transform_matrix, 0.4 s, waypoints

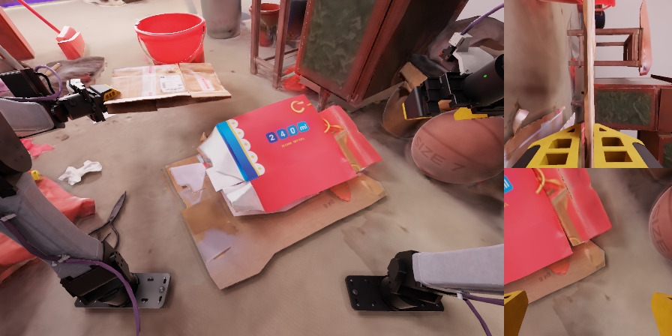R 275 -360 318, 45 -2 -89, 0 -100 2, 93. L 467 423 244, 81 -57 -14, 9 -12 99, 5. Camera -79 13 566, 64 1 -77, 1 -100 0
right matrix: 0.891 -0.003 0.453 0.275 0.004 -1.000 -0.015 -0.360 0.453 0.015 -0.891 0.318; gripper: 0.093
left matrix: 0.580 0.090 0.810 0.467 0.813 -0.123 -0.569 0.423 0.049 0.988 -0.144 0.244; gripper: 0.005

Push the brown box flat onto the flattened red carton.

left matrix: 0.584 0.023 0.811 0.441 0.803 -0.165 -0.573 0.368 0.120 0.986 -0.115 0.261; gripper: 0.000
